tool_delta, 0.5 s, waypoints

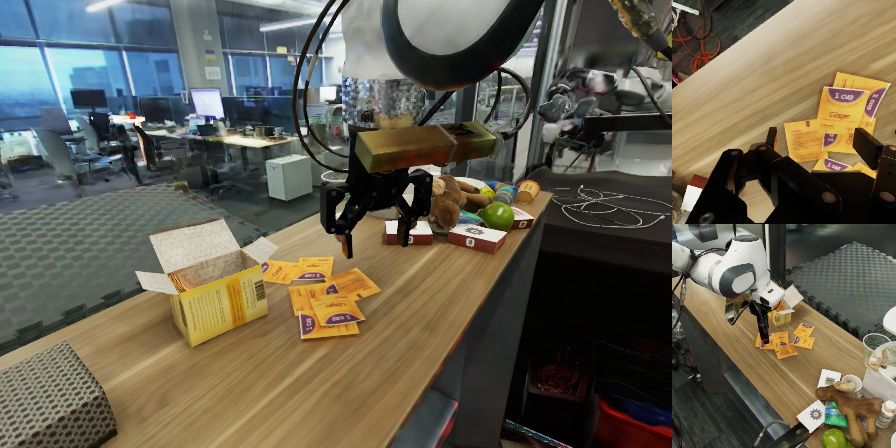R 46 212 419, -2 100 9, -94 1 -33, 74. Camera 313, -1 38 92, 100 3 0

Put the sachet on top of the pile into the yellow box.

R469557529499495510501
